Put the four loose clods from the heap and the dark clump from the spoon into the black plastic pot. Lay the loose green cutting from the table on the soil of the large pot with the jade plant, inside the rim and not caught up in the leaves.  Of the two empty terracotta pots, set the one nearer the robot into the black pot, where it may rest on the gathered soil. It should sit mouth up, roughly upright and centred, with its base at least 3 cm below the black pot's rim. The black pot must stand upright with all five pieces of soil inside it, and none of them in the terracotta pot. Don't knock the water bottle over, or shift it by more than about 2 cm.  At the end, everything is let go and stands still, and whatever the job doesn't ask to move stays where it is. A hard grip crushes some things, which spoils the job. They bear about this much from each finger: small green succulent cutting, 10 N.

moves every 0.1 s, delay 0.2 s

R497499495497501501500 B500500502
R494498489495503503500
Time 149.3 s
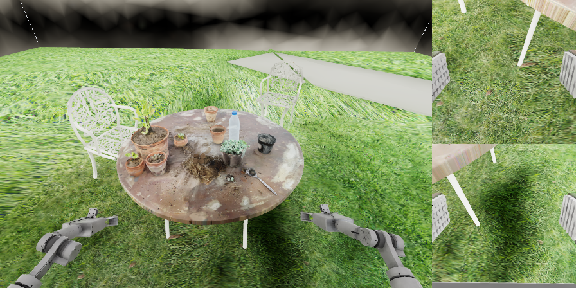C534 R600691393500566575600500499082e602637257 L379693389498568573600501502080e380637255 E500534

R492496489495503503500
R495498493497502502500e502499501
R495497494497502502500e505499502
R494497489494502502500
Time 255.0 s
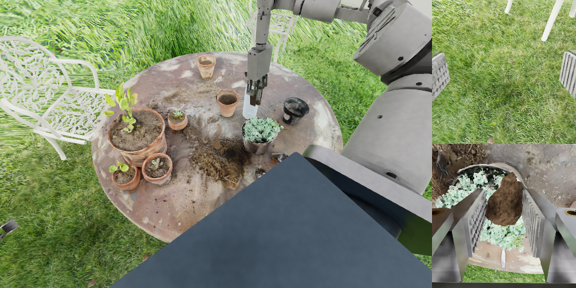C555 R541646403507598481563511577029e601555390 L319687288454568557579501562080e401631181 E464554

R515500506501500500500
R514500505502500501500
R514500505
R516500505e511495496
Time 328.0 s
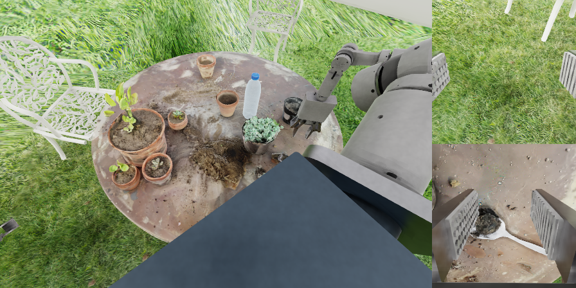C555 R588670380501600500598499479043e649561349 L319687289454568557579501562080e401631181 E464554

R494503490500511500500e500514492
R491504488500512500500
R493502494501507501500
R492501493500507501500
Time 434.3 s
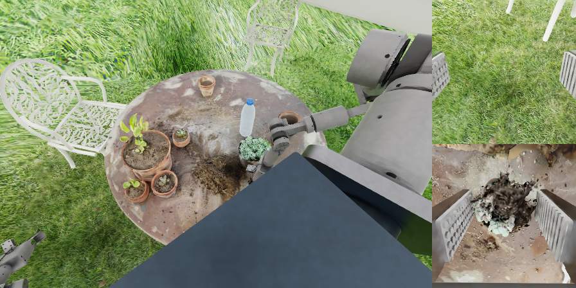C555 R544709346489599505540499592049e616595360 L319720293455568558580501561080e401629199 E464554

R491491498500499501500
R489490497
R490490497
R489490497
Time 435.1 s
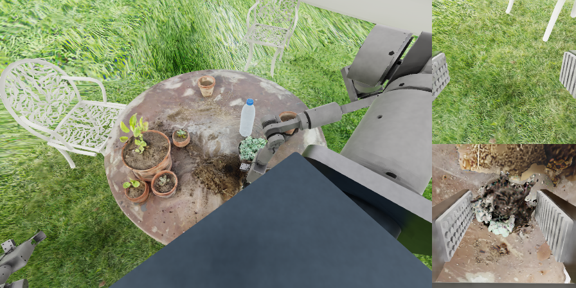C555 R536702343488599506538499592049e611596363 L319720293455568558580501561080e401629199 E464554

R491491498
R489490496500499501500
R488490496
R489490497e488497509
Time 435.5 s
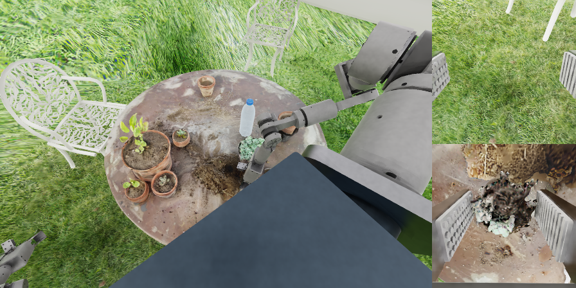C555 R533699343488599506538499593049e607596366 L319720293455568558580501561080e401629199 E464554

R488490497500499501500e487496511
R488490497
R493494498
R493494498
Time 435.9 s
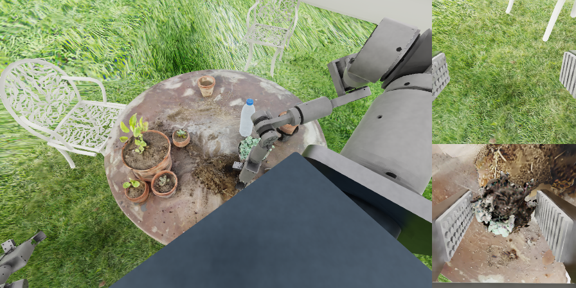C555 R528695342487599506537499593049e602596369 L319720293455568558580501561080e401629199 E464554

R491491497501500501500e480487520
R489490497e473483526
R489489499501498501500
R488489499
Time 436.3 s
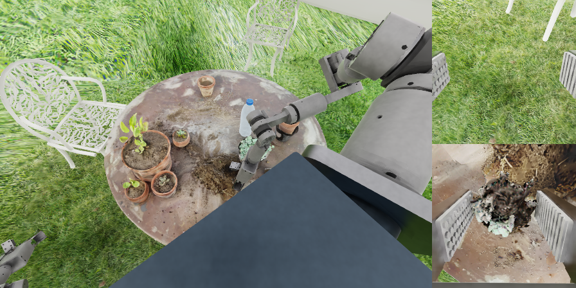C555 R525692340486599506538499593049e596594373 L319720293455568558580501561080e401629198 E464554

R488490498
R488490497500499501500
R493494498e482488512
R492493499
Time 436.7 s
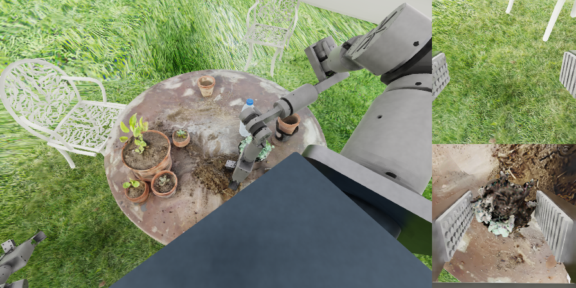C555 R520688339485599507537499593049e587589380 L319720293455568558580501561080e401629198 E464554

R490491499501499500500
R488491498
R488491497500499501500
R488490497e478487509
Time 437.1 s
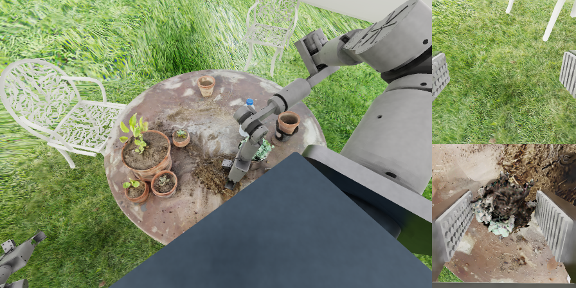C555 R517685338484598507536499593049e579585383 L319720293455568558580501561080e401629198 E464554

R489490498501499501500e476487509
R488490498
R492494498
R491494499
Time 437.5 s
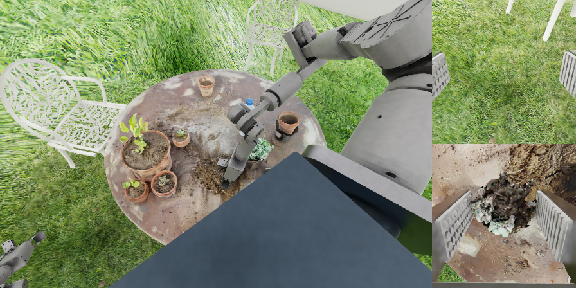C555 R512681337483598508535499594049e571581386 L319720293455568558580501561080e401629198 E464554

R490493499500499501500e485491504
R487492498e482489505
R488492499
R487491498
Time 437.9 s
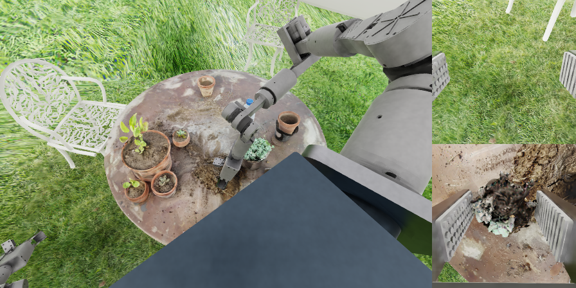C555 R508678336482598507534499594049e565579387 L319720293455568558580501561080e401629198 E464554

R487492498500499501500
R487492498e482490502
R493495499e484489503
R491496501
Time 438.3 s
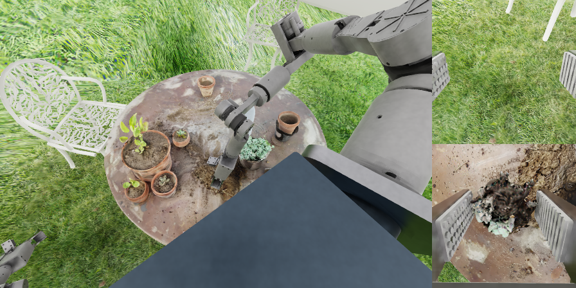C555 R504675335482598507534499594049e560577387 L319720293455568558580501561080e401629198 E464554

R488496501501499501500
R486495501
R486495500e483490501
R485495500e482488501
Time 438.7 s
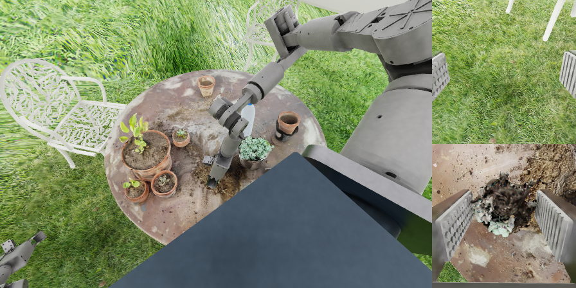C555 R500673335481598508533499594049e554574388 L319720293455568558580501561080e401629198 E464554

R485495501501499501500
R486495501
R487497503
R486499505500499501500e490489501
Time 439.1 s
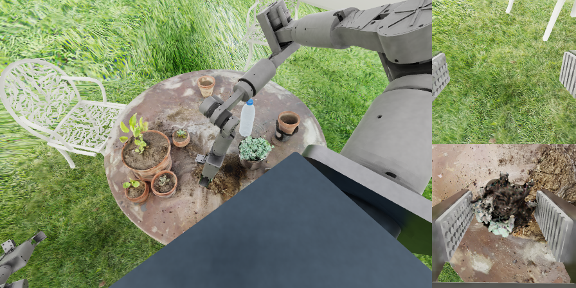C555 R494671335480598508533499594049e549572388 L319720293455568558580501561080e401629198 E464554

R486499506e489488502
R487499507
R487499506501499501500
R487500506
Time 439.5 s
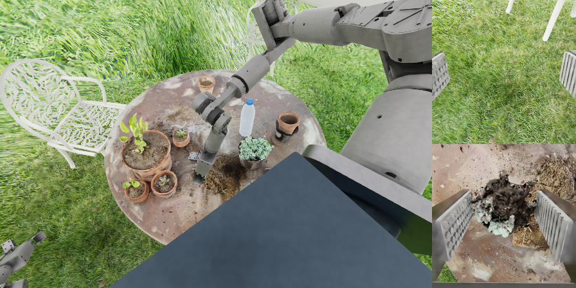C555 R488671337479597508532499595049e545569388 L319720293455568558580501561080e401629198 E464554

R487500506
R492499504
R492499504
R490500507500499501500e493491501
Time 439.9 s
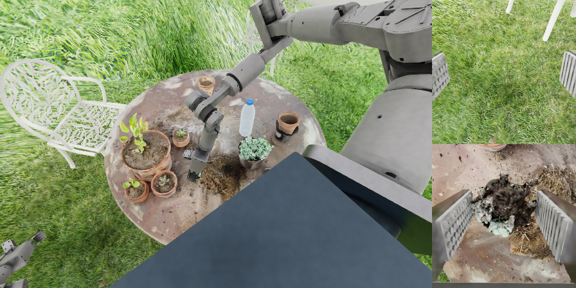C555 R483671340478597509532498595049e543567388 L319720293455568558580501561080e401629198 E464554

R488500509e493490501
R489499510
R488499509501499500500
R488500509
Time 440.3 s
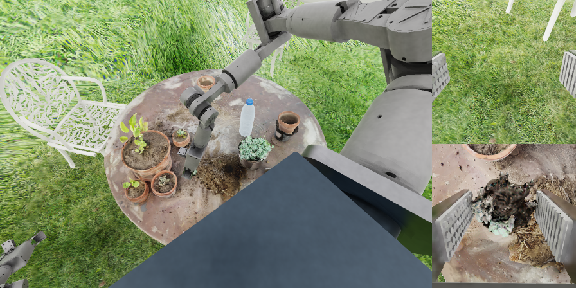C555 R478671343477597508531499595049e541565388 L319720293455568558580501561080e401629198 E464554

R488500508
R493499505
R493499506501500501500
R491500508
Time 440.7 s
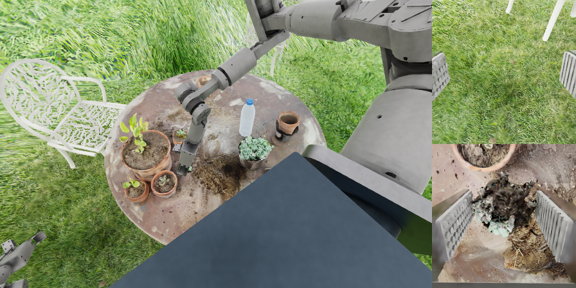C555 R475671346478597509530498595049e540564388 L319720293455568558580501561080e401629198 E464554

R489500509500499501500
R489500509
R490500510
R489499510501499501500
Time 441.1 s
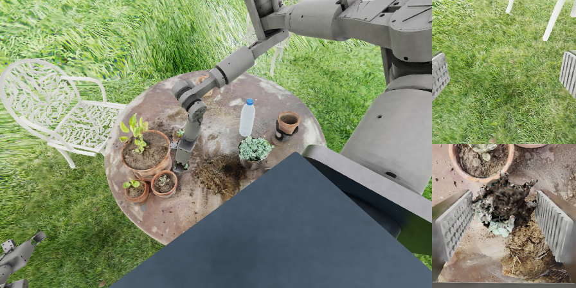C555 R471671349476597509529498596049e539563388 L319720293455568558580501561080e401629198 E464554

R489499510
R494500506
R494500506
R491499508
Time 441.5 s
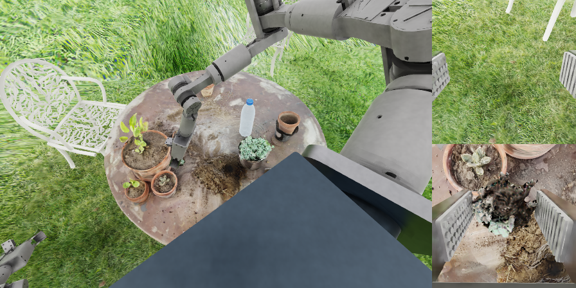C555 R467671353475596510528497596049e539563388 L319720293455568558580501561080e401629198 E464554

R489499510
R489500510500499501500
R490500510e501504499
R490500510
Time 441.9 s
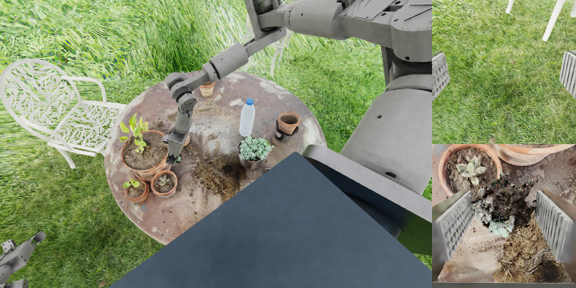C555 R463671356475596510528498596049e538562388 L319720293455568558580501561080e401629198 E464554

R490500510501500501500
R494500506
R494500506
R491500509
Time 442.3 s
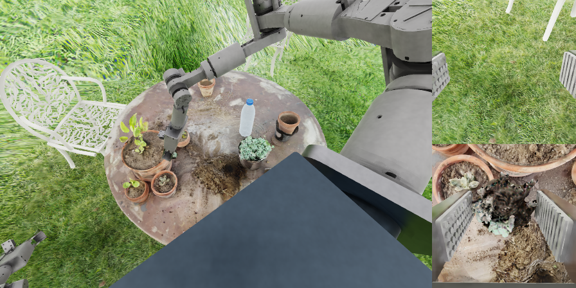C555 R459671360474596510528497596049e538563388 L319720293455568558580501561080e401629198 E464554

R490500510
R490499509500499500500
R490499510
R491500510
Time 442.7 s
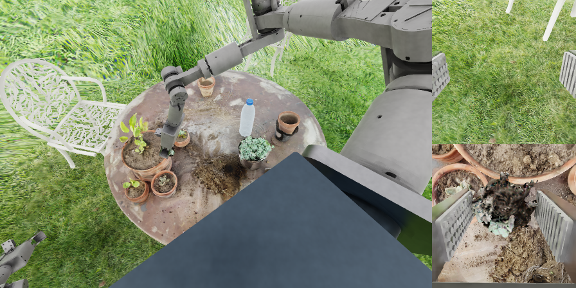C555 R455671364474596510527497596049e537563387 L319720293455568558580501561080e401629198 E464554

R491500508501500501500
R493500506
R494501505
R494501505
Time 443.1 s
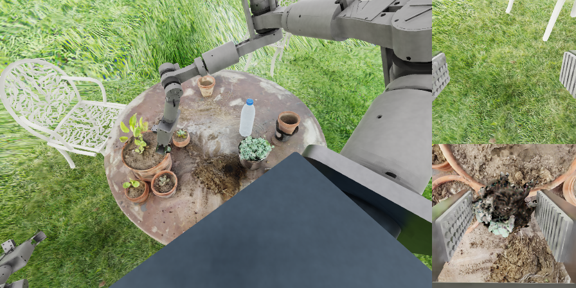C555 R452671367473596511527497596049e535563386 L319720293455568558580501561080e401629198 E464554

R494502505e501506498
R495502505500499501500e501506498
R495502503
R496501504
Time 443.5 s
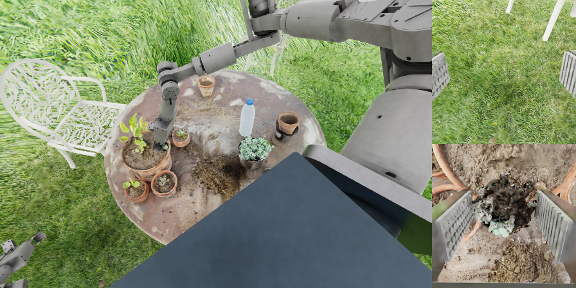C555 R448671369472595511526497596049e535564386 L319720293455568558580501561080e401629198 E464554

R496501503
R497501502
R497501503
R497501503
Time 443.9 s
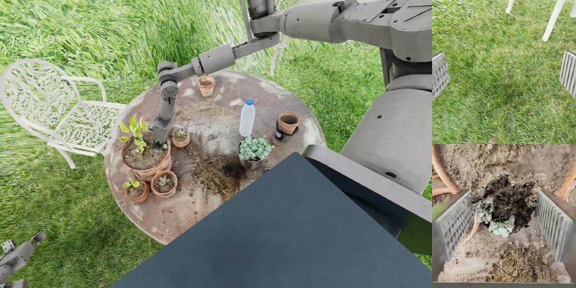C555 R447672371472595511526497597049e534565385 L319720293455568558580501561080e401629198 E464554

R497501502
R497501502
R497501502
R497501503
